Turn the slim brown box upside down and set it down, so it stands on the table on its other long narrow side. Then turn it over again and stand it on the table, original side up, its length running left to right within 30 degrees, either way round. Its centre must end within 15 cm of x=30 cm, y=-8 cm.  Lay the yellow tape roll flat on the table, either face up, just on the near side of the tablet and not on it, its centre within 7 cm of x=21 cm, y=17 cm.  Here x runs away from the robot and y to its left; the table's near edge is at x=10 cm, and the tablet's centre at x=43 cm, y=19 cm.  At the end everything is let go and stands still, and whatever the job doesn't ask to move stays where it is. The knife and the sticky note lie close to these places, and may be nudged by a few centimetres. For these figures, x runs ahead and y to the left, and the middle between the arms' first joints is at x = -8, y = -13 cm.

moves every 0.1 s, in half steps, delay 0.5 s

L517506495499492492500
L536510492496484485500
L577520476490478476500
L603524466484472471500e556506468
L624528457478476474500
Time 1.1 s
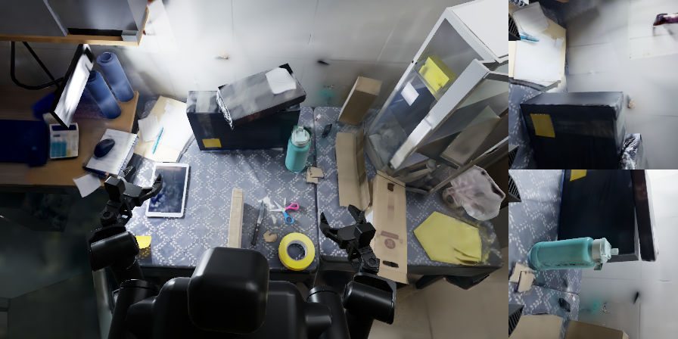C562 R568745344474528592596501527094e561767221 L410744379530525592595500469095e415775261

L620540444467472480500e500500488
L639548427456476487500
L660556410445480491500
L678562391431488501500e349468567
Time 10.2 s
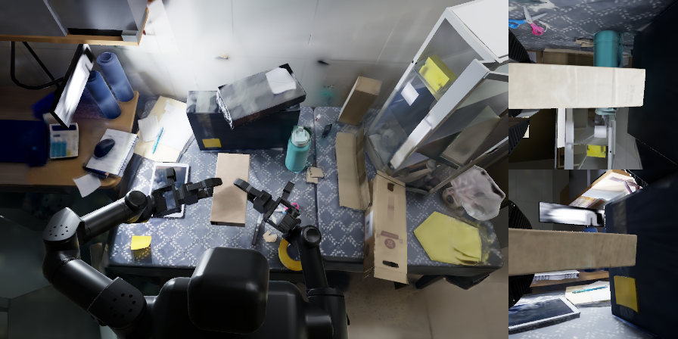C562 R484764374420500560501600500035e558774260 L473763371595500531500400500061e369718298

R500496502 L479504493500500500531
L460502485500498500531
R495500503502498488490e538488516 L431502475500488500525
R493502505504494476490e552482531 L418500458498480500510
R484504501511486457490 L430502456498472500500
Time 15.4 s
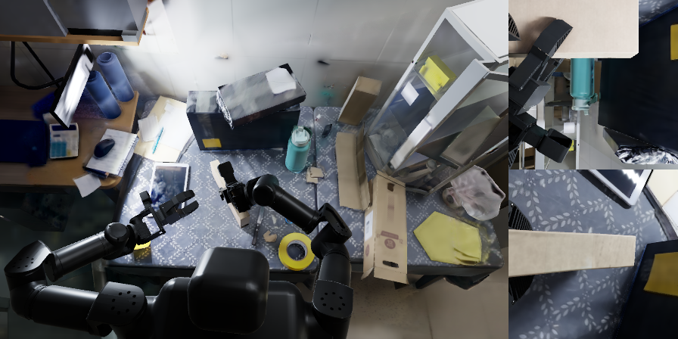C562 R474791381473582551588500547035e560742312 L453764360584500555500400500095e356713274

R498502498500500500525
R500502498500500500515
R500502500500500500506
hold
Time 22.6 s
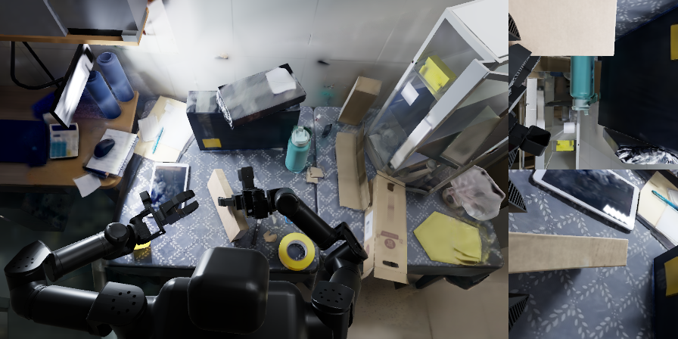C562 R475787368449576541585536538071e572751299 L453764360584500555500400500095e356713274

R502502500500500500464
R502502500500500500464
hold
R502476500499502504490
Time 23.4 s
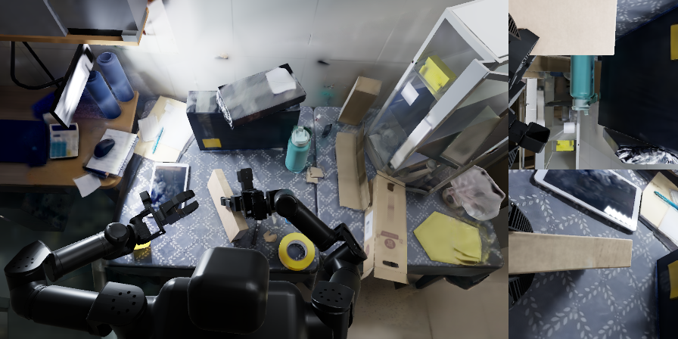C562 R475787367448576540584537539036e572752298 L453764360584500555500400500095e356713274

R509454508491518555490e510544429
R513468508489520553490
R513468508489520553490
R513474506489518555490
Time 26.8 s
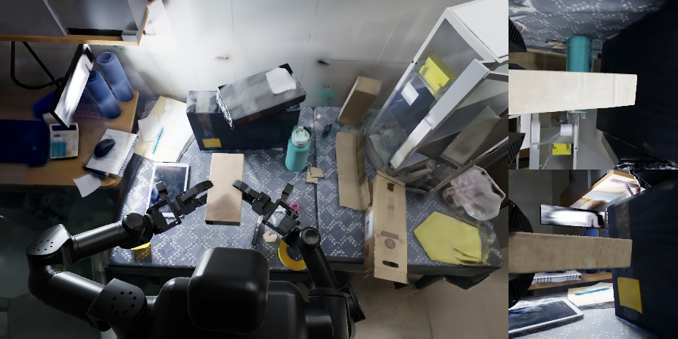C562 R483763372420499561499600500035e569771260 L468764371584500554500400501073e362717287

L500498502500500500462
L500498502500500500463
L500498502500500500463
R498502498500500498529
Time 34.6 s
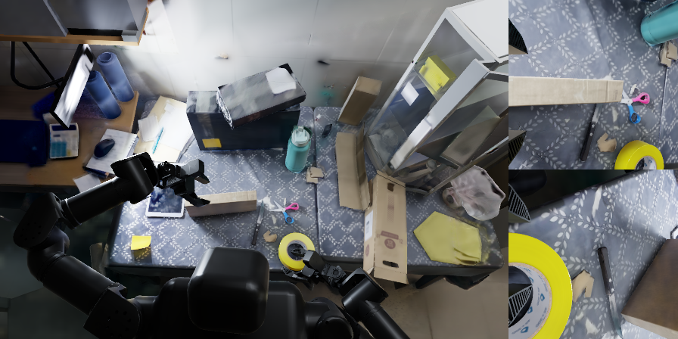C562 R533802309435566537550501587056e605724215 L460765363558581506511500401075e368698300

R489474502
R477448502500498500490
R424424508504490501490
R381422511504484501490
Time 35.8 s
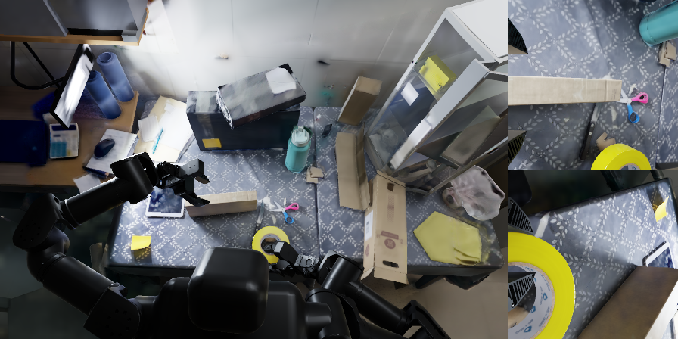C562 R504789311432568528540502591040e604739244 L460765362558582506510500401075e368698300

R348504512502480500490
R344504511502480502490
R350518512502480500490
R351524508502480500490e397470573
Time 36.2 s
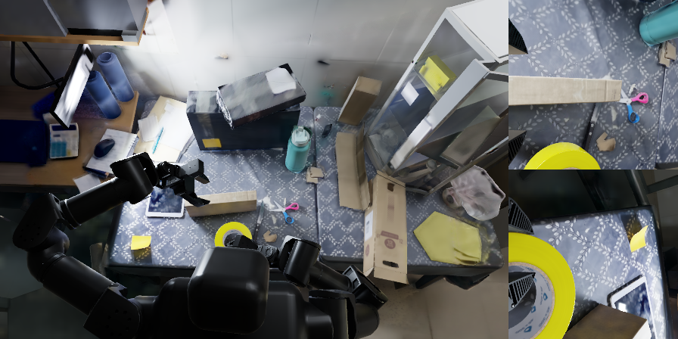C562 R467785313427567516523501597040e579762271 L460765362558582506510500401075e368698300

R381540509502484500490e422470554
R409548512502490500490
R450550508
R471540501500496500490
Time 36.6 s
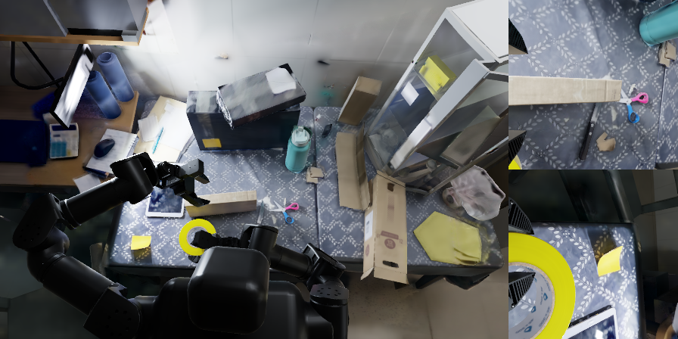C562 R436788315426566506509501600040e554764289 L460765362558582506510500401075e368698300

R488520502
R492500501
R492486501
R492486501
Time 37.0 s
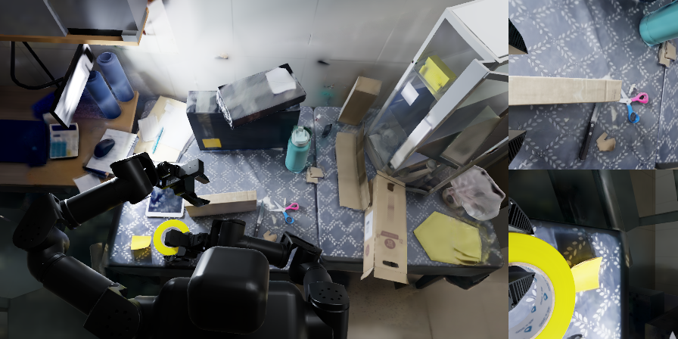C562 R418798316426567500501501600040e541761297 L460765362558582506510500401075e368698300

R492486501
R494490501
R498492502
R500496502
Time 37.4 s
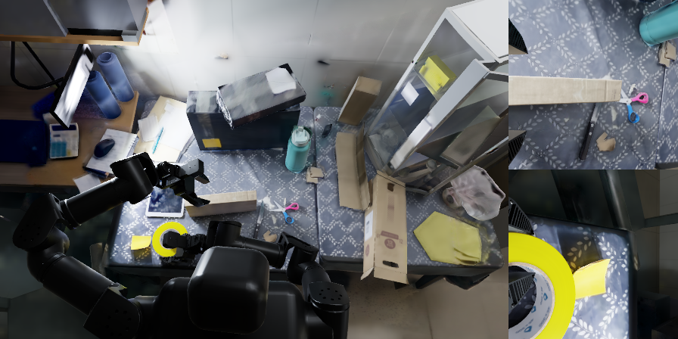C562 R417802316426568500501501600040e540761297 L460765362558582506510500401075e368698300

hold
hold
hold
R500506500
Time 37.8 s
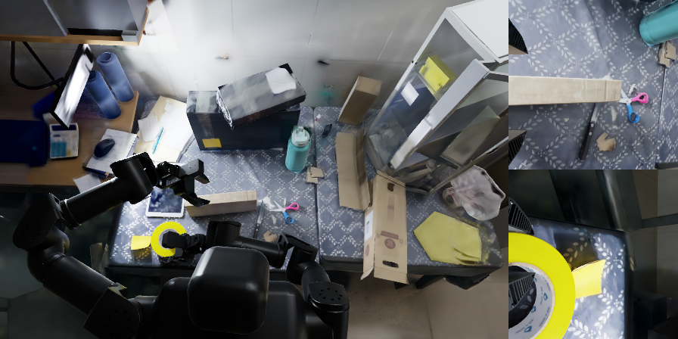C562 R416800316426567500500501600040e540761297 L460765362558582506510500401075e368698300

R500510500
R500514500
R501514496
R501516496
R501516494
R503518494e509494508
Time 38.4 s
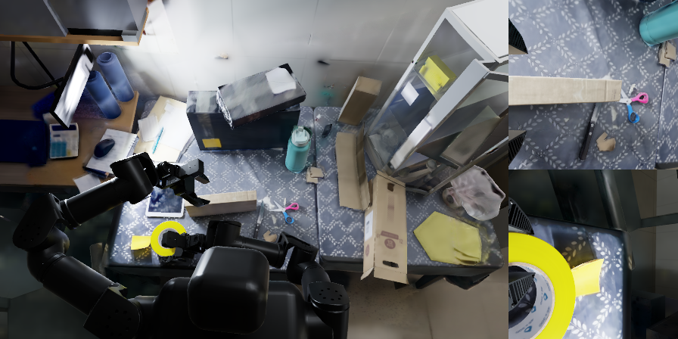C562 R416800317425566500500500600040e540761297 L460765362558582506510500401075e368698300

R501516494e509494509
R502514500
R504518499
R504524499
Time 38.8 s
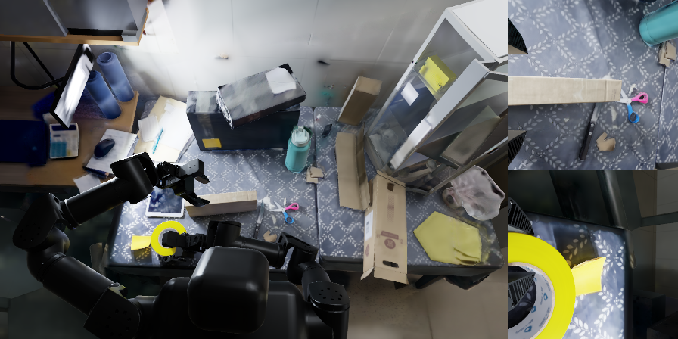C562 R416802317425566500500500600040e540761297 L460765362558582506510500401075e368698300

R500500500500500500490
R500500500
hold
hold
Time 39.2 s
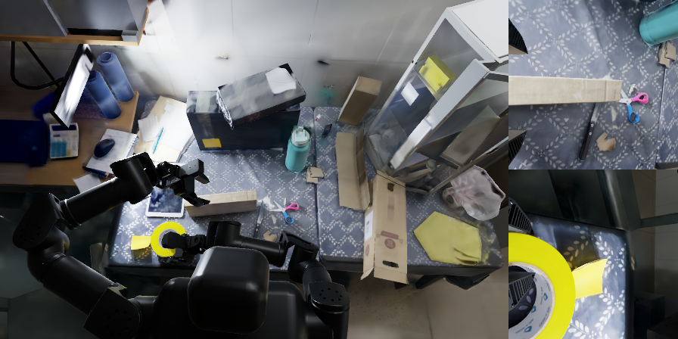C562 R415803317424565500500500600040e541760298 L460765362558582506510500401075e368698300

R500502500500500500525
R500502500500500500525
R500502500500500500522
R504506499500500500510
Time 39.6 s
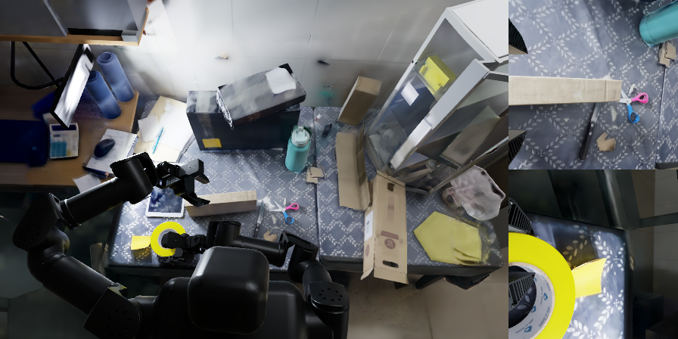C562 R415803317424565500500500600040e540760298 L460765362558582506510500401075e368698300

R502506498
R502506498
R501504496
R501504496
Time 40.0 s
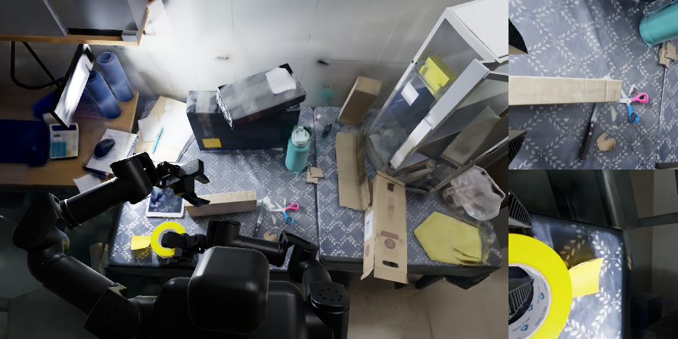C562 R414802317424565500500500600061e540760298 L460765362558582506510500401075e368698300

R511478496
R520452499
R538422506
R553410509
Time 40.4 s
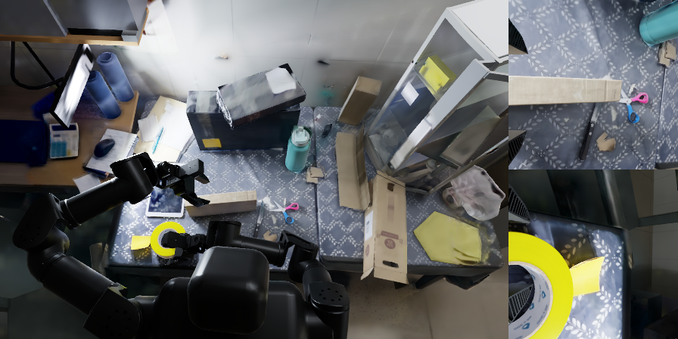C562 R415802317424565500500500600063e541760298 L460765362558582506510500401075e368698300

R555424509
R549444508
R530472505
R509486506e511490510
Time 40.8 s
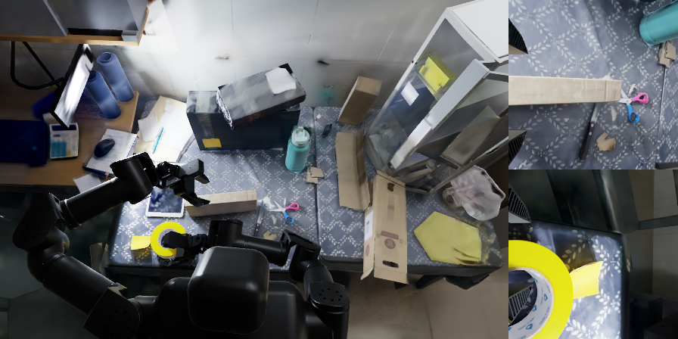C562 R419795316424565499499501600063e544759299 L460765362558582506510500401075e368698300

R502496502e504490511
R503500507
hold
hold
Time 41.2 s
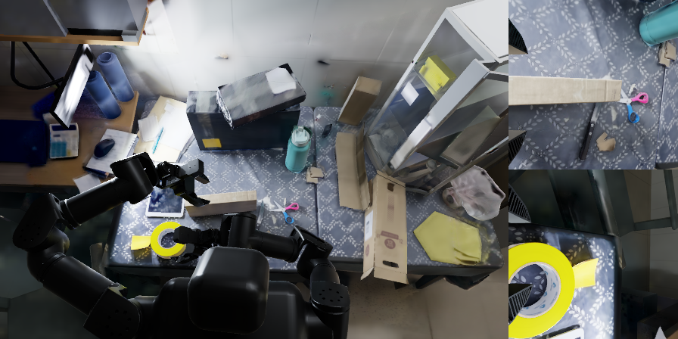C562 R428785316424565500500500600063e550757300 L460765362558582506510500401075e368698300

hold
hold
hold
hold
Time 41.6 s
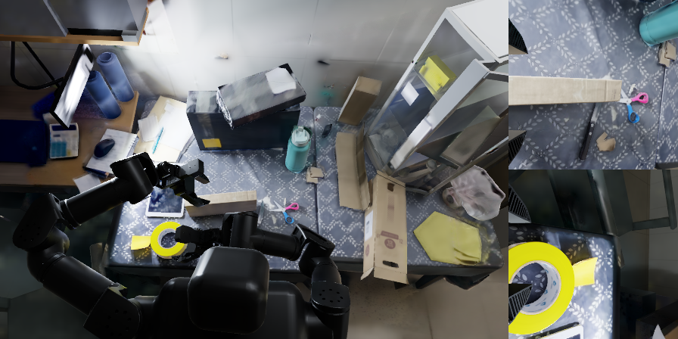C562 R429784316424565500500500600063e551757301 L460765362558582506510500401075e368698300

hold
hold
hold
hold
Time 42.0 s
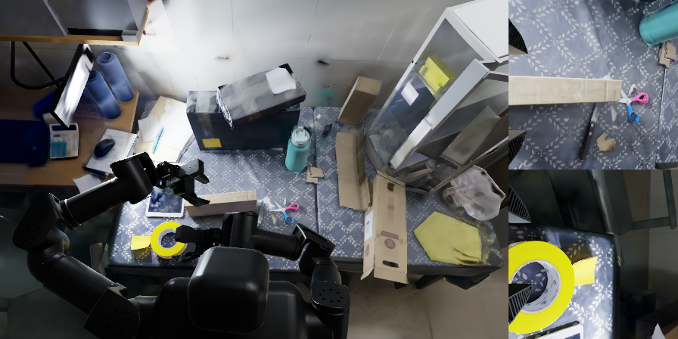C562 R429784317424565500500500600063e551756301 L460765362558582506510500401075e368698300

hold
hold
hold
hold
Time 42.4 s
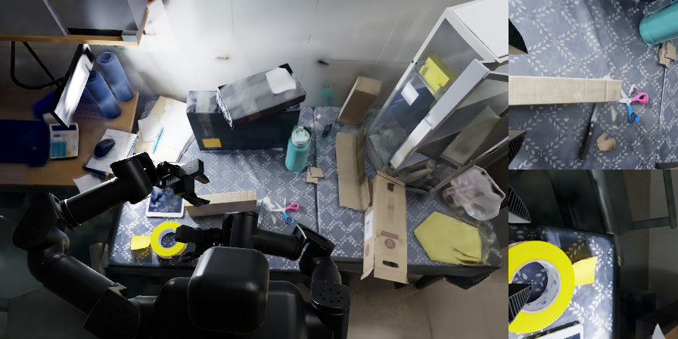C562 R429784317424565500500500600063e551756301 L460765362558582506510500401075e368698300

done
